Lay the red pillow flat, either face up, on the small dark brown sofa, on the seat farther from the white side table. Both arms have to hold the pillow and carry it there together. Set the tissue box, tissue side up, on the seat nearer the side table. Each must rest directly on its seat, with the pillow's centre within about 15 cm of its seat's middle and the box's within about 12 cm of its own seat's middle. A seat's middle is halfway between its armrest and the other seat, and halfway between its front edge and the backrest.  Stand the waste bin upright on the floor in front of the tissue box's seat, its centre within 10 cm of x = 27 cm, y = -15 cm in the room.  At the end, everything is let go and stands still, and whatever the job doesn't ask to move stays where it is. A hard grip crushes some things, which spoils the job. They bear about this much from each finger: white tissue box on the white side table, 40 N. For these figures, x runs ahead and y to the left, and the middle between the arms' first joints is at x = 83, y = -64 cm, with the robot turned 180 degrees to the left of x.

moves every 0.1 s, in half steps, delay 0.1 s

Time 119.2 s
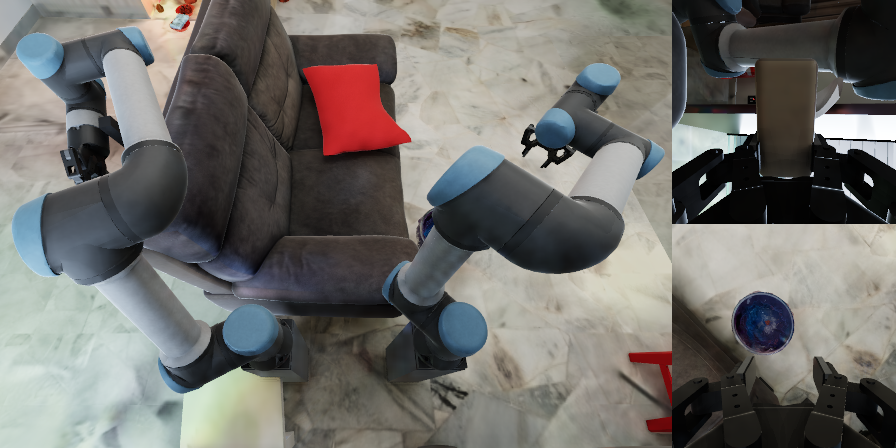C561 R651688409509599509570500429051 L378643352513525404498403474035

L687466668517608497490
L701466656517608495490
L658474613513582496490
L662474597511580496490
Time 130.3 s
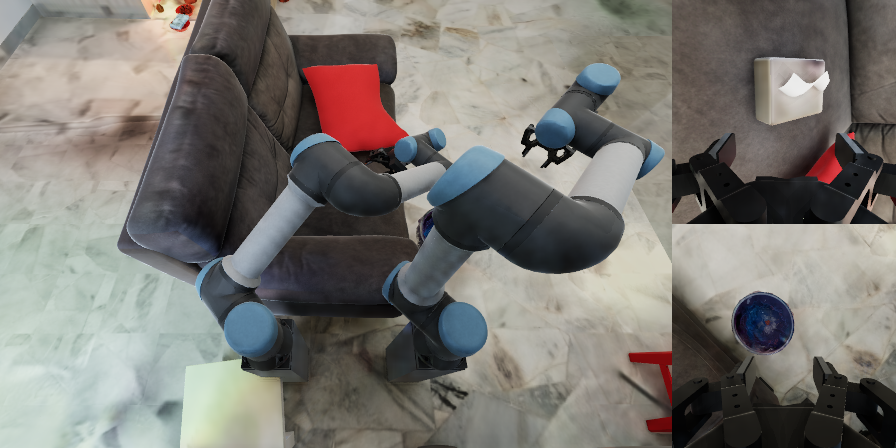C561 R651688409509599509570500429051 L542756455437576517427435521085

L498488498
L498492498
L498494500
L498494500
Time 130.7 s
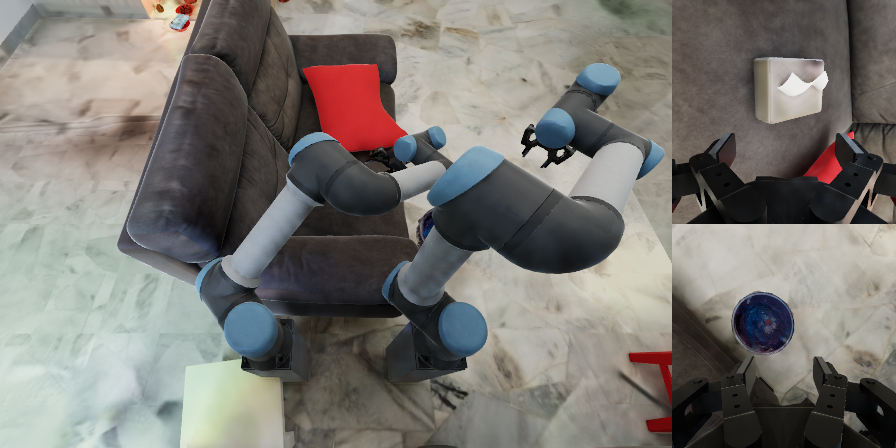C561 R651688409509599509570500429051 L542755455438576518426436521085

L500496500
hold
hold
hold
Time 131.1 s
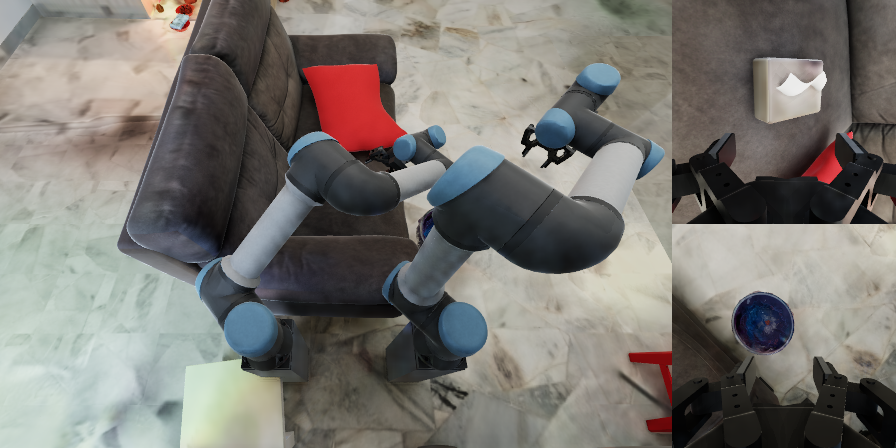C561 R651688409509599509570500429051 L541754455438577518426436520085

hold
hold
hold
hold
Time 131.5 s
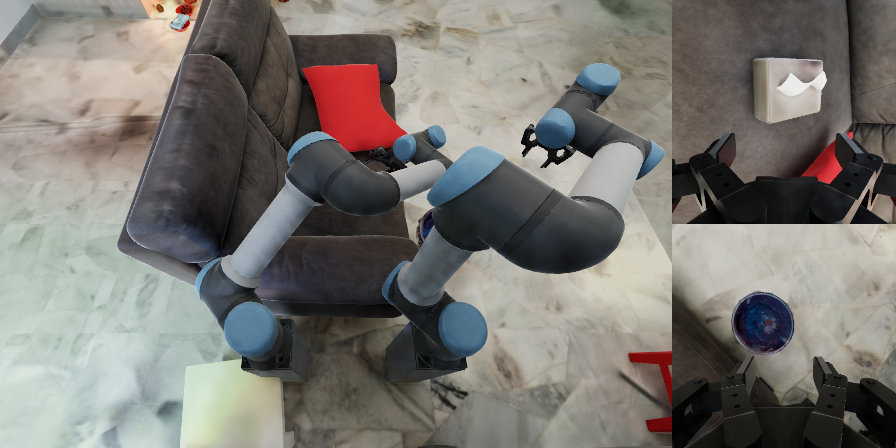C561 R651688409509599509570500429051 L541754455438577518426436521085

hold
hold
hold
hold
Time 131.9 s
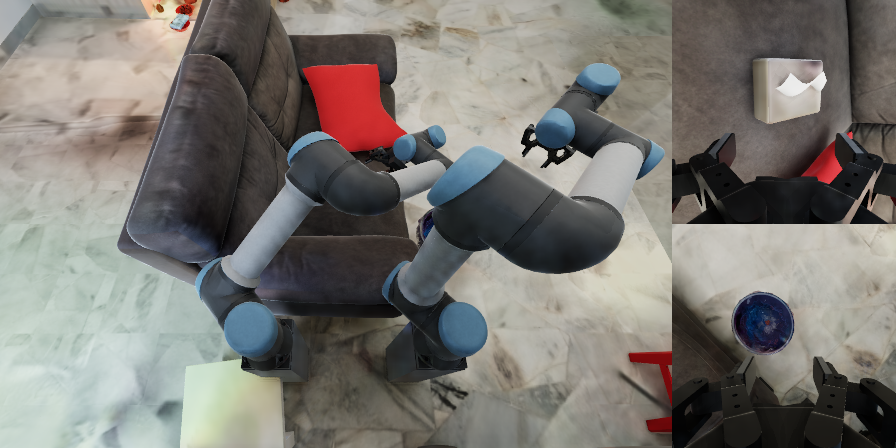C561 R651688409509599509570500429051 L541754455438577517426436521085

hold
hold
hold
hold
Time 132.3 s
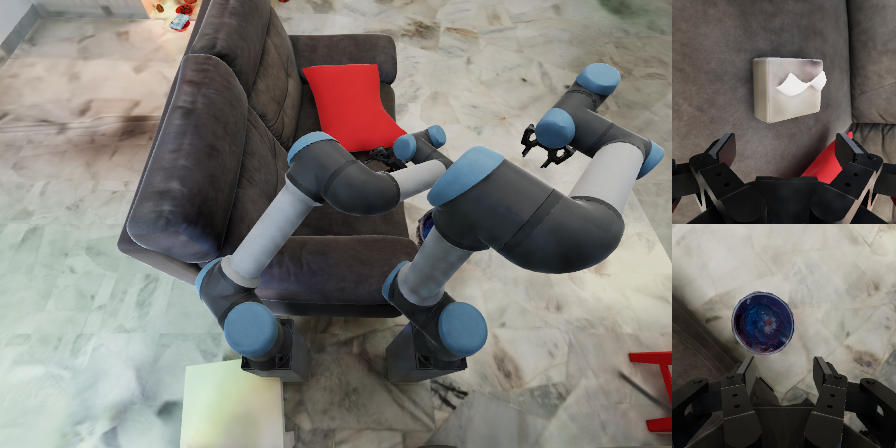C561 R651688409509599509570500429051 L542754455438577518426436520085

done
